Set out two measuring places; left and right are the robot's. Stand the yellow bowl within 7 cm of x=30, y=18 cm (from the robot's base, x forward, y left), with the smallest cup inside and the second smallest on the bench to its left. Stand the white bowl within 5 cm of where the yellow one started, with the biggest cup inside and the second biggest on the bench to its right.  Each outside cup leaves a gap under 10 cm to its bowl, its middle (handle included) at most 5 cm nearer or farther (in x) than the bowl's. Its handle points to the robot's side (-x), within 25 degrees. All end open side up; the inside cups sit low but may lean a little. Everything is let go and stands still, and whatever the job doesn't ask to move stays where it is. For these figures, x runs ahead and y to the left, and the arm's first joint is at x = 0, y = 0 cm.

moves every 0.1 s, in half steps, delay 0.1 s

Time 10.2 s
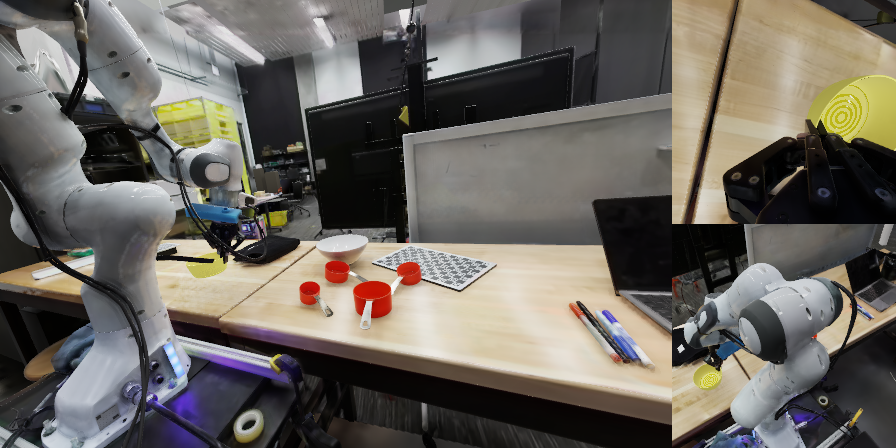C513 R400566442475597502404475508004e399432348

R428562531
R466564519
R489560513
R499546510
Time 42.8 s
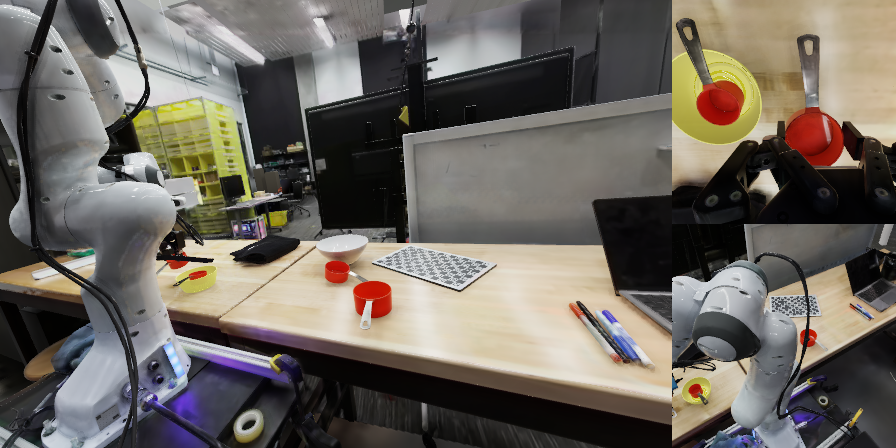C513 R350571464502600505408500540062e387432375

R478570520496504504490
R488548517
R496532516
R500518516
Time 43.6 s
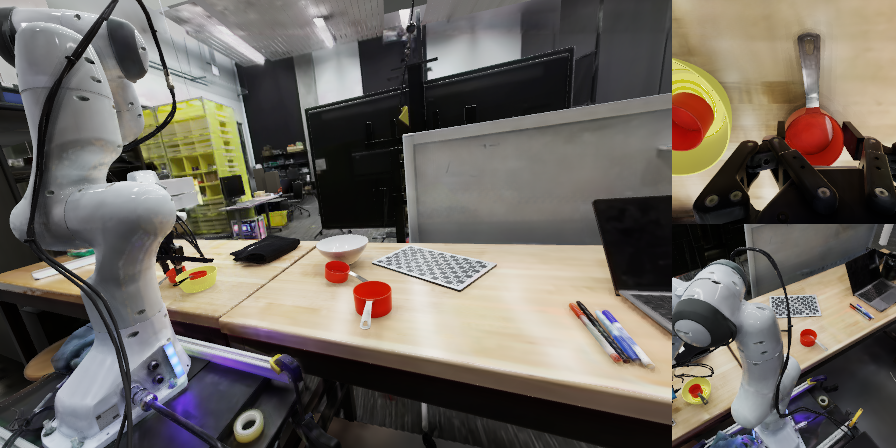C513 R348580465501600504408499540062e388435387

R501512510
R501510510
R501510510
R501510508
R501510508
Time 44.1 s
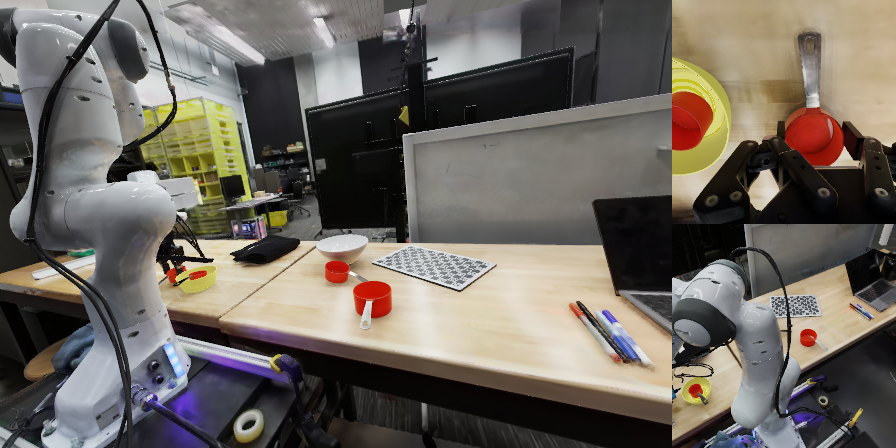C513 R348580466501600504409499540062e388435388

R501510506
R500508504
R500508504
R500506502
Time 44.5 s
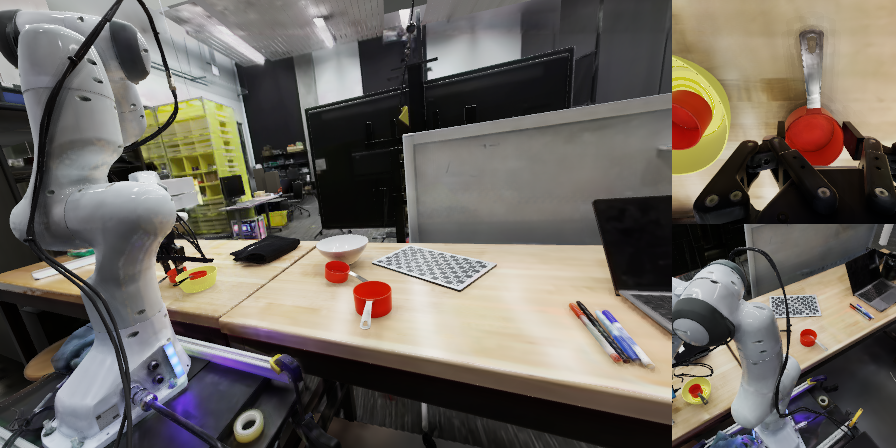C513 R348581466501600503409499541061e388435389

R500506502
R500506502498500502527
R500506502498500502527
R500506502498500502527
R500504504498500500520
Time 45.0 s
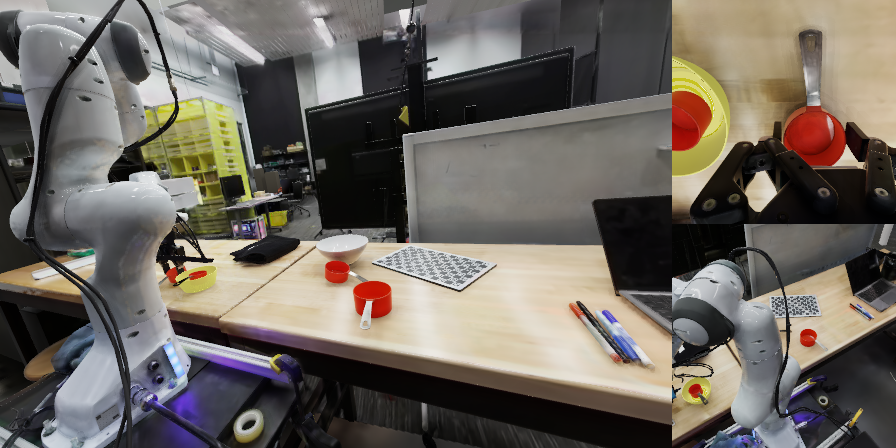C513 R348582466500600503409499541077e388436389

R502498504500500500511
R502494504
R502494502
R502494500
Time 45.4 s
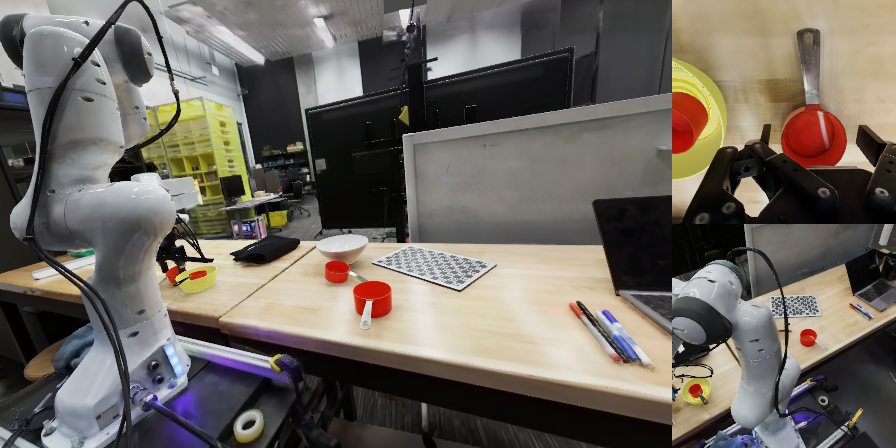C513 R347582467500600503409499541087e388436390

R502496498
R502496498
R502496498
R502496498
R502496498
R502484496
R502472496
R505448494
R503428490
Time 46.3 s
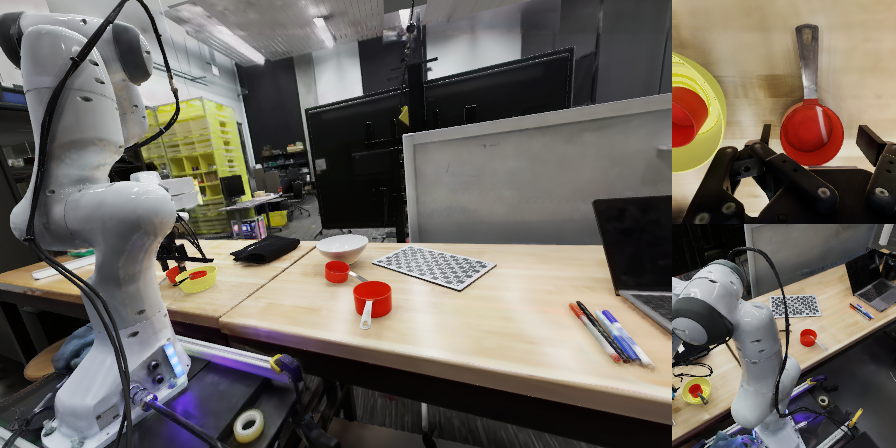C513 R348580467500600504409499541087e388435387

R531420489
R559420490496500498500
R606432491495500493460
R642444488493500489460
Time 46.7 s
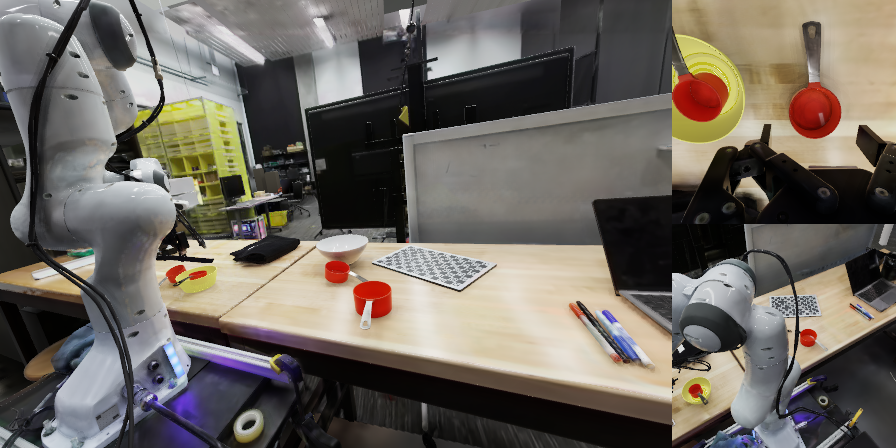C513 R354568468502600503409501540084e388433378

R664458487491500487460
R672466486489498485469
R674472486490496483478
R674476488488496483487
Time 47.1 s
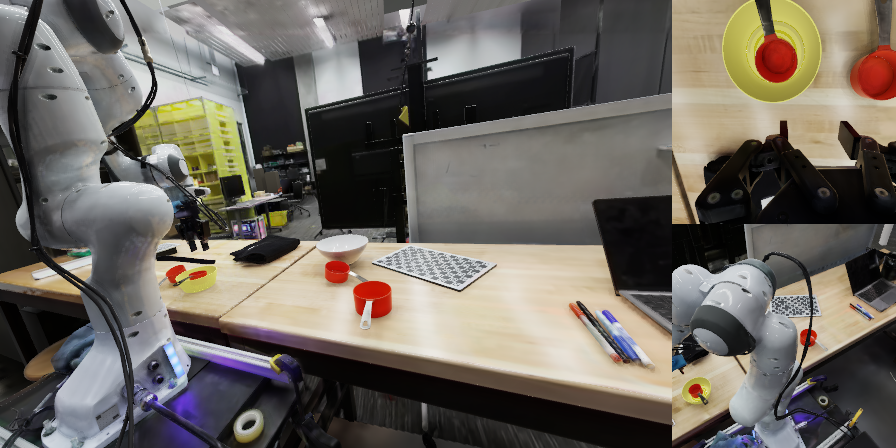C513 R381562469510599500409510540048e390431371

R672480490488496483500
R672482492488496483500
R669482497488496483500
R669482501488496483500
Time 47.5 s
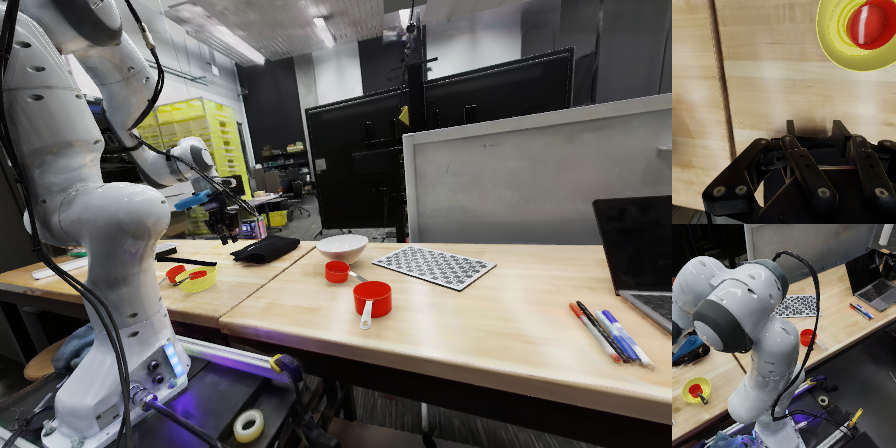C513 R409559468521598495410521539044e392431370

R667486503488496483500
R666492507488496483500
R668498509486496484500
R668502511486498484500
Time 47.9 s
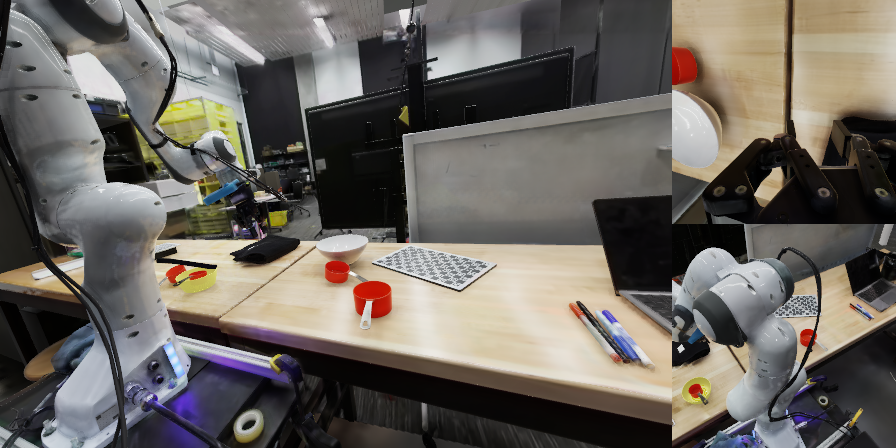C513 R436555467531595492413532537044e396431372

R668508513485498486500
R667514515485498486500
R649524515489496493500
R629532515490496495500
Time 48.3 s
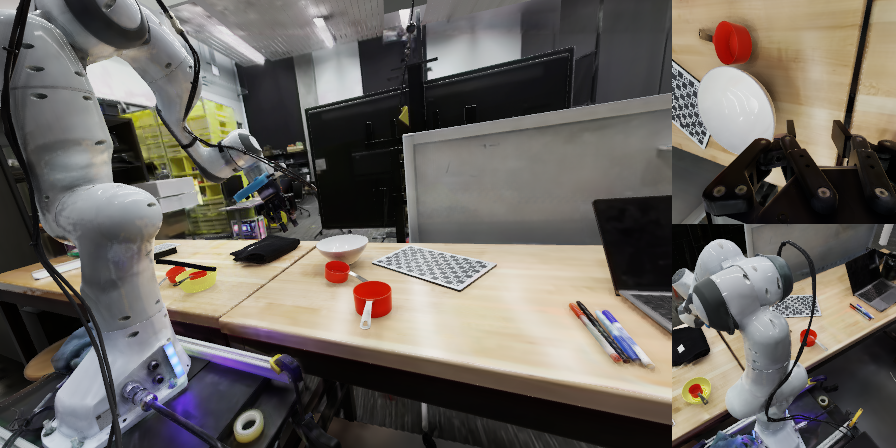C513 R462553467540591487416541535044e402433378

R587542515494496499500
R552548517
R522542518
R506530519
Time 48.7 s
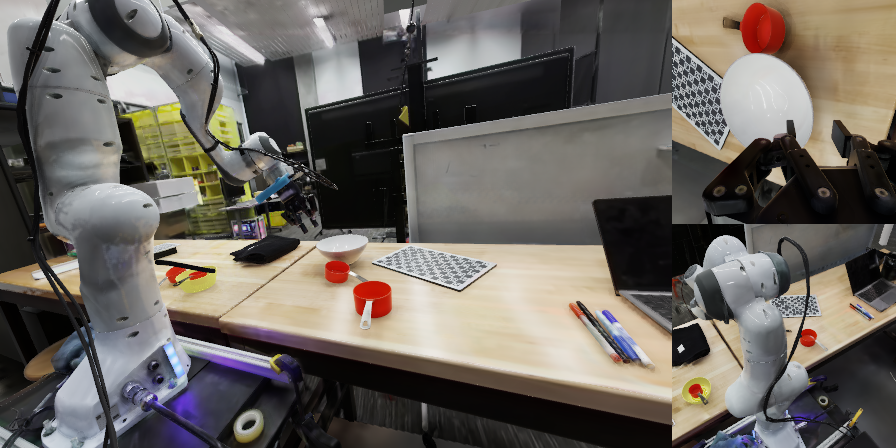C513 R474557467541590484417544534044e407435383

R502520516
R500514516
R501514514
R499516514
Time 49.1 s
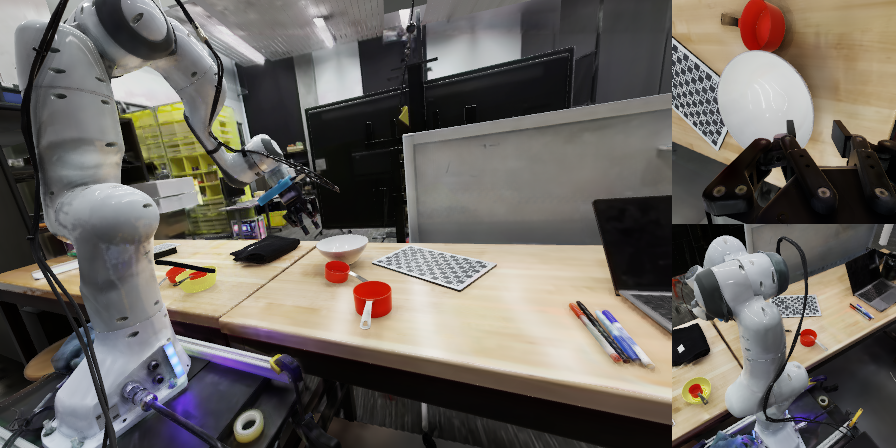C513 R474558467541590485416543534044e408435385

R499514512
R499512508
R502506504
hold
